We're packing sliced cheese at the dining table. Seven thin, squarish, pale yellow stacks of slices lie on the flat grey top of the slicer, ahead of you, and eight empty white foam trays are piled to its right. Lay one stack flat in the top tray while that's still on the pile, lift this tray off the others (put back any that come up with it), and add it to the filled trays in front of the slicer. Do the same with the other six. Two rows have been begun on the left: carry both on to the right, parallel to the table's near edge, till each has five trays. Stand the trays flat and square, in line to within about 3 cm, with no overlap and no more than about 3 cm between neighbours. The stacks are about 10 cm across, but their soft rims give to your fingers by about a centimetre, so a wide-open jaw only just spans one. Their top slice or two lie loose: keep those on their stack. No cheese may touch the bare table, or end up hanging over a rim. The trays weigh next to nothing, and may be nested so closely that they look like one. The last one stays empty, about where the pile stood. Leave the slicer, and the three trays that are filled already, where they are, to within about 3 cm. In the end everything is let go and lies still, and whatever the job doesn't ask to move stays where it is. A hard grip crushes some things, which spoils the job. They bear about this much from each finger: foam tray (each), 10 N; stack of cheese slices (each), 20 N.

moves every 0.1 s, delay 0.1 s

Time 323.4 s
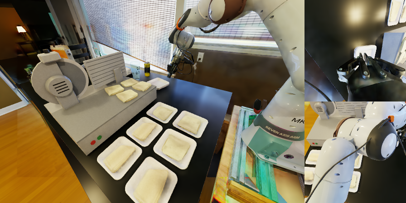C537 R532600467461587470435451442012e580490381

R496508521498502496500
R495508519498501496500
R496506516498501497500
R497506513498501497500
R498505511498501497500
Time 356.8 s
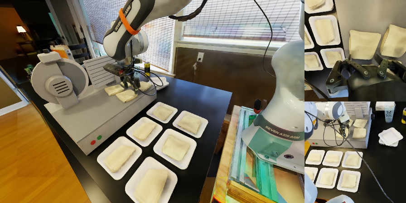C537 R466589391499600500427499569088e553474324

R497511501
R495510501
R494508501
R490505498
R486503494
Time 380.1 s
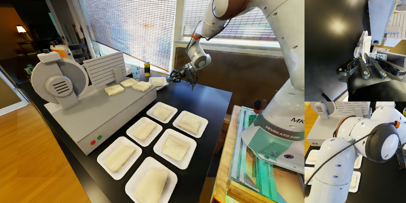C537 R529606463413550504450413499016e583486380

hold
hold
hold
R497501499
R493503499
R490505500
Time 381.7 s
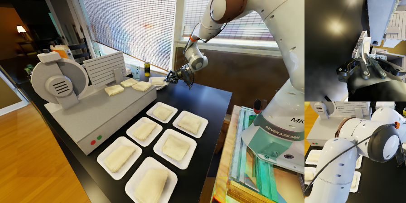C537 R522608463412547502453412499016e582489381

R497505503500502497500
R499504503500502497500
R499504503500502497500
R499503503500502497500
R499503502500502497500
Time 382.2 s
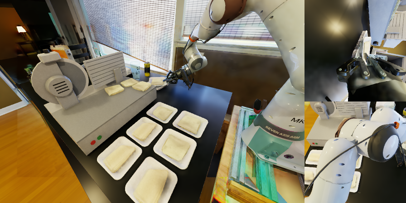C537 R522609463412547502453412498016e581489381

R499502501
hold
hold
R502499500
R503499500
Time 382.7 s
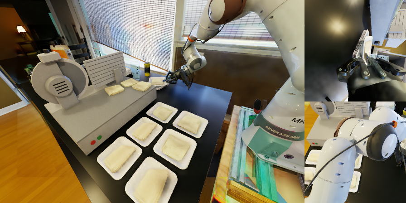C537 R521610464413550504450413499016e580489381

R502499500
hold
R500499498
R499499498
R499499498
R500499498
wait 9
R500498500
R500498500
R500498500500499501492
R500498499500499501492
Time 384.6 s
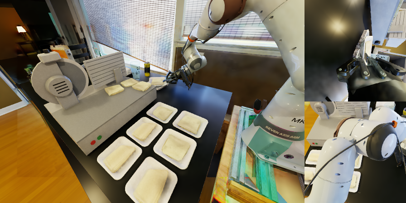C537 R522610464413550504450413499015e580489381

R499497500500499502494
R499497500500500503500
R498495500500500506500
R498494501500500509500
R498494501501500511500
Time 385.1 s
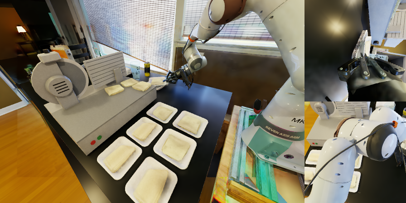C537 R521608463411546503454411501008e581489381

R498495502502500512500
R498498502502500511500
R497500502502500510500
R498496502501499507500
R499491503501499505500
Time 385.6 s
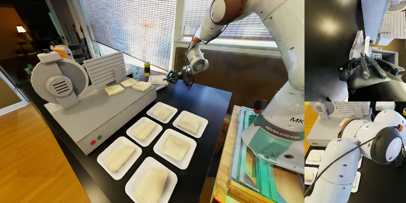C537 R521605463407536503464407501008e583490383

R499486503500499504500
R500482503499499504500
R500484503499499503500
R500488503
R500493501
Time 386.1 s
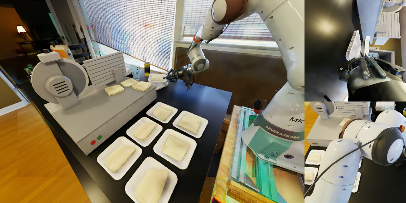C537 R521601464405532503468405502008e585489383

R500497500
R500498499
R500498499
hold
hold
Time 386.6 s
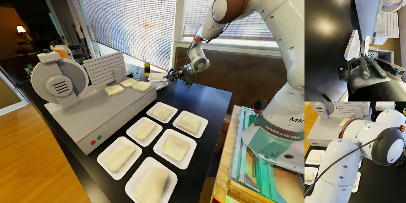C537 R522600464405532503468405502008e585489383

hold
hold
hold
hold
hold
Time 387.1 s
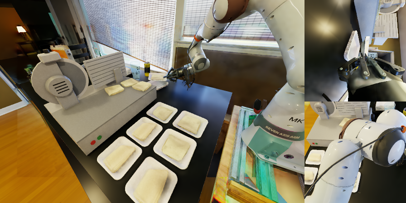C537 R522599464405531502469405502008e586489383

hold
R500502501
R500502501
R500502501
R500502501
R500502501
R500502501
R500502501
R500502501
R500502501
R500502501
R500502501
R509502493501497499500
R518503486501494499500
R529502478501490500500
R536499471501487501500
R537498470501487501500
R538498467502487502500
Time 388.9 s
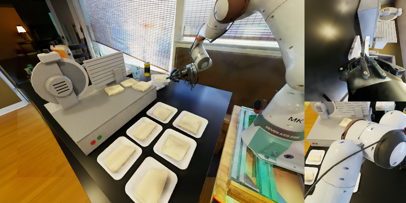C537 R530601458406534491466406500008e589489384

R537497465502487502500
R535497465502487502500
R535497464502487502500
R536496463502486502500
R534496464502487502500
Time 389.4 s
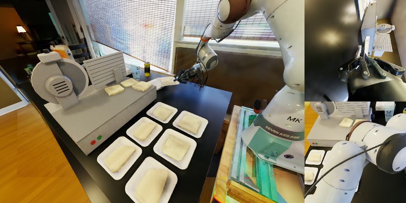C537 R544602447409534475466406495008e593489386

R534496463503486503500
R534495461503486503500
R531495462502487503500
R530495460502486503500
R529494457502486503500
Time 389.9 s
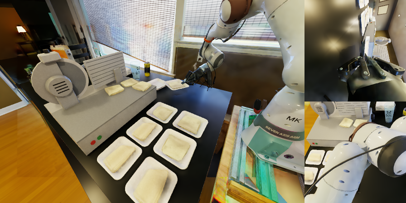C537 R557602435415535460466407489008e596488386

R527494458503486503500
R525493456503487503500
R525492454503486503500
R522490455503487503500
R521488453503487503500
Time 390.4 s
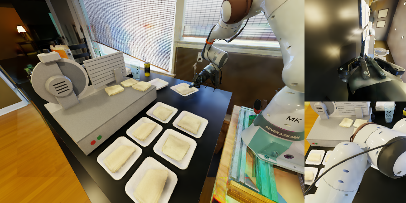C537 R568604421424536445468407482008e596488386

R521486452503486502500
R519485453503487502500
R518485454503488503500
R516485457503489503500
R514486461502490503500
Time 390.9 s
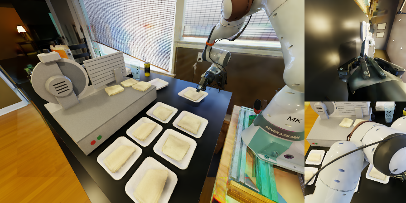C537 R577604407435538434470407476008e595485384

R511487466503492503500
R507488472503494504500
R505489476503495504500
R504490479503496503500
R504490481503496503500
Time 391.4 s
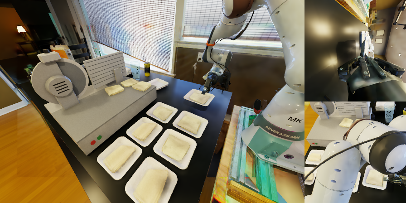C537 R582603400441537428473407475008e594483383

R503491482503497503500
R503491483504497503500
R503491483504497502500
R502492484504497502500
R500492487504498502500
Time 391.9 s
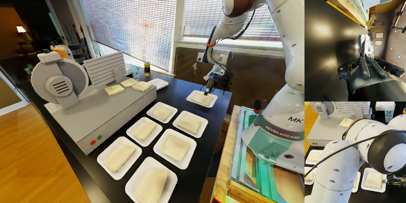C537 R584602396444537426474407474008e594482382

R498492489503499503500
R498492491503499503500
R498492491503499503500
R498492492503500503500
R497492492503500503500
R497493493503500502500
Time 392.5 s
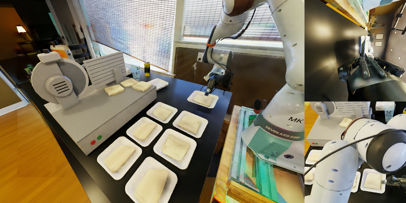C537 R584602395445537425475407473008e594481381

R497495495503500502500
R498497498
hold
hold
R501502502
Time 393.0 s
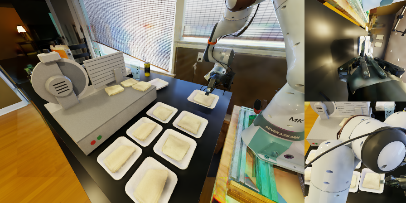C537 R584600393444538426477408470008e594478379

R500503502
R500502502
R500502501
R500502501
R500502501
R500502501
R500502501
R500502501
R500502501
R500502502
R499502502
R499501503
R499500503
